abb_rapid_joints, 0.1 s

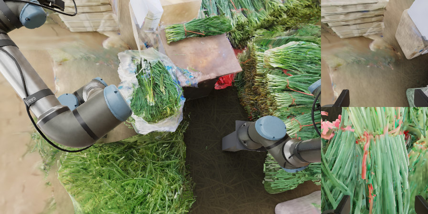R joints -139 -88 -140 -42 89 -156, 126 -831 48, 0 0 -100, 96 28 0, 87. L joints -45 -53 -110 -86 73 40, 366 536 430, 47 2 -88, 2 -100 -1, 87. Camera -248 19 1099, 32 2 -95, 10 -99 1
T_ROB_R: MoveAbsJ [-139.3,-87.9,-139.5,-41.7,88.9,-156.0], vmax, fine, tool0;
T_ROB_R: g_MoveTo 87.3;
T_ROB_L: MoveAbsJ [-45.3,-53.1,-109.9,-86.0,73.0,40.0], vmax, fine, tool0;
T_ROB_L: g_MoveTo 87.3;

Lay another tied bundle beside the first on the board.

T_ROB_R: MoveAbsJ [-139.1,-90.4,-140.7,-38.1,88.9,-155.9], vmax, fine, tool0;
